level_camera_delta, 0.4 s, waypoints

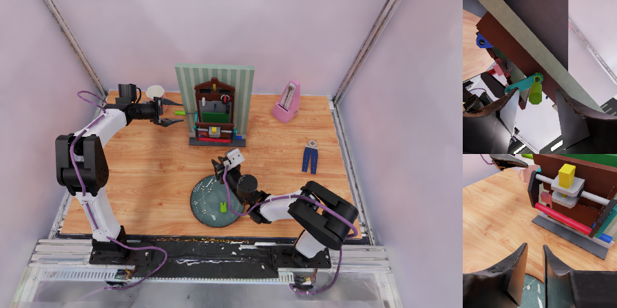R -34 759 418, -55 -1 83, 83 1 55, 19. L -178 713 594, 83 41 37, 3 -70 72, 51. Camera 917, 2 86 50, 100 -2 0

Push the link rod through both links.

R500501500500500500501 L501503499501499500499
